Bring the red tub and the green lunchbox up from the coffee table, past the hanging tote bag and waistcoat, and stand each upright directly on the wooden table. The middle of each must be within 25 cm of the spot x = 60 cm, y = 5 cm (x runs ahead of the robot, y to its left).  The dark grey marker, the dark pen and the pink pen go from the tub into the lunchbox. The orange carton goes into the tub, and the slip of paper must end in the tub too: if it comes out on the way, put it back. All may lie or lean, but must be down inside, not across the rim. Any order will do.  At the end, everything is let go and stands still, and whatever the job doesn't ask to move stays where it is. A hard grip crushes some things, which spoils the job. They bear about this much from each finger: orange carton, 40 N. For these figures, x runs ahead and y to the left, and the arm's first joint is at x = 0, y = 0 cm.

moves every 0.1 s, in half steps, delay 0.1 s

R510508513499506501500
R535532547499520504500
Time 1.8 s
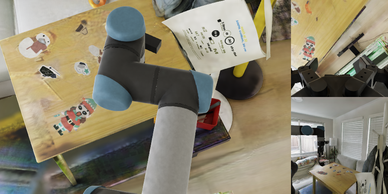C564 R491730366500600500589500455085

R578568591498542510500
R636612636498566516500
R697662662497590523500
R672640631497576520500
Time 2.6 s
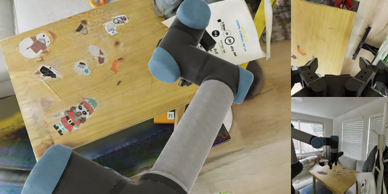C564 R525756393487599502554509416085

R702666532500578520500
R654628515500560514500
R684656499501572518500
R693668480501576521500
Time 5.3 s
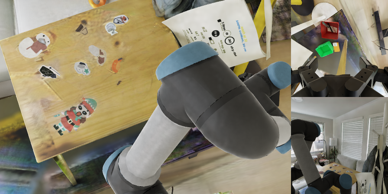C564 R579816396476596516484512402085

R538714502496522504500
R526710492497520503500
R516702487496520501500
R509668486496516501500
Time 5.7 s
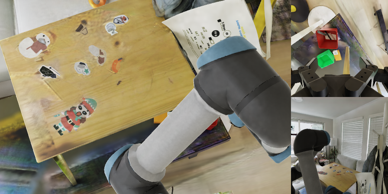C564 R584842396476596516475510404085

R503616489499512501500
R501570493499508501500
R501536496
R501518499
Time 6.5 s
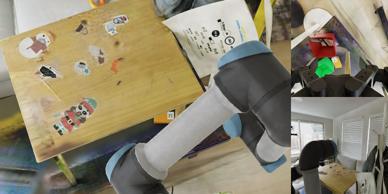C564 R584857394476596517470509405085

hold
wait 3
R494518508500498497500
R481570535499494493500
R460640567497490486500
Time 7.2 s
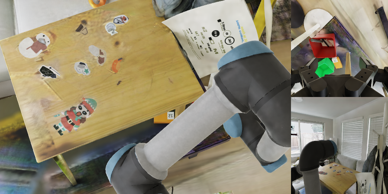C564 R584858395476596517470509405085

R427712594499486479500
R433686580499488482500
R406714578499488479500
R393710562502488479500
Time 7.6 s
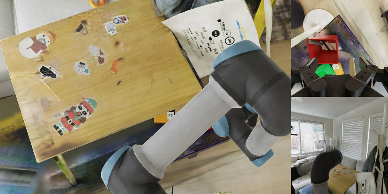C564 R577880405483597515475510404085

R399686548502490482500
R420636533502492487500
R447586518500494492500
R469546508
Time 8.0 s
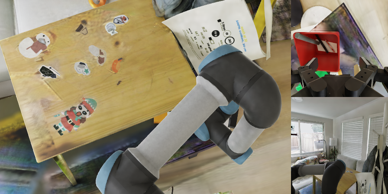C564 R567900410489598515480512403085

R483522503
R490510501
R493504501
R496502501
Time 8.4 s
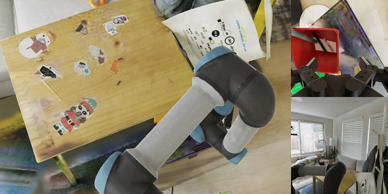C564 R565903411490598514481512403085

hold
hold
hold
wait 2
R501510501501502499460
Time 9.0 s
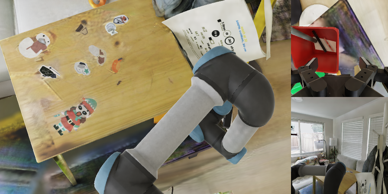C564 R564903411490598514481512403085

R504522504500502497460
R506534506500504497460
R506536506
R503540506500502497468
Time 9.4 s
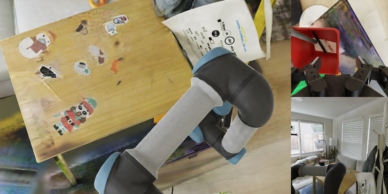C564 R565906411491599515480513403058

R500542506500502497482
R499546507500500500495
R496548507500500500495
R497538506
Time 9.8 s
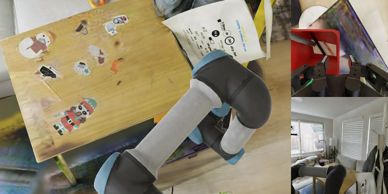C564 R565911412492599515480513403040

R496532504
R497528503
R497522503
R497518500
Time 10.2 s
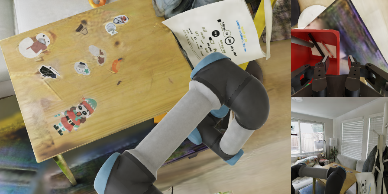C564 R565915413492599515480513403040

R497512500500500500460
R497508500500500500460
R497504500500500500460
hold
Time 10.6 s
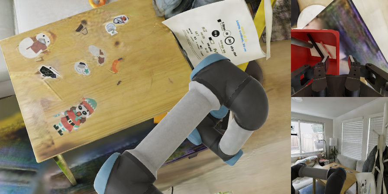C564 R565916413492599515480513403028

R500502500500500500472
R500502500500500500487
hold
hold
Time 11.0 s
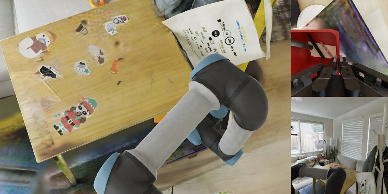C564 R565916413492599515480513403003

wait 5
R499496499
R499492499
R499482499
R500470500
R513446490499506501497
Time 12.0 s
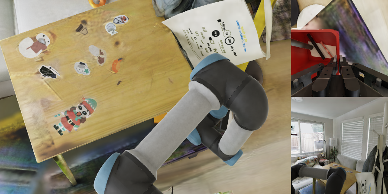C564 R564915412492599515480513403003

R524426479499512501497
R540396464497522503497
R556372451497530503497
R563348444497534503497
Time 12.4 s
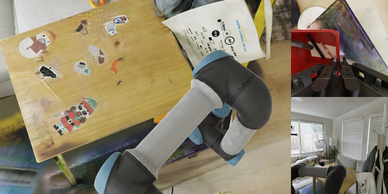C564 R567906410492599514474511404003

R553376454499528501497
R554368453499528501497
R553360454499530501497
R556342451499532501497
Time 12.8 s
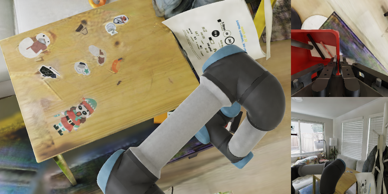C564 R573891404492599514462510408003

R546372461499526501497
R546362461497526500497
R544354462499528499497
R543336461499530499497
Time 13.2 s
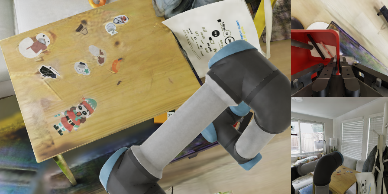C564 R578874399493599514452509413003

R534366469499524499497
R533358468499524499497
R530350471500522497497
R527332471499524496497
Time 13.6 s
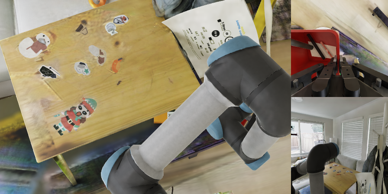C564 R582857395495599514443509418003

R521364476500520497497
R514354480500518497497
R510346482500518497497
R500328486500516494497
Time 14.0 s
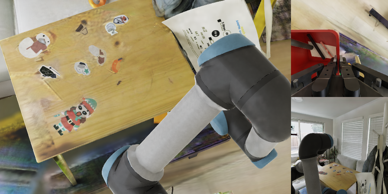C564 R585840393498599514437509423003

R494314489500516494497
R492354491501512496497
R480350497501508496497
R470348501501506496497
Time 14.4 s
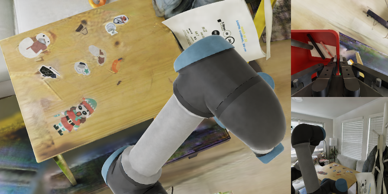C564 R584820392500599514432511427003

R457334508501502496497
R446324511503498494497
R453362509
R443362511503494497497
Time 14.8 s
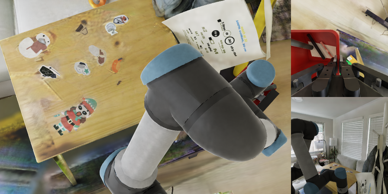C564 R579801393502599515432512427003

R433360515504492499497
R418350519504486499497
R406342522504482499497
R425376517504486499497
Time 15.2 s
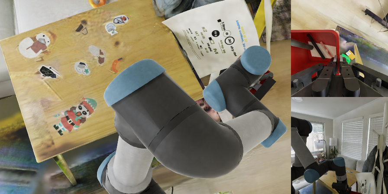C564 R571785395502599516435513425003

R418380516504484499497
R412384516506482500497
R408386514506480500497
R405388514504478501497
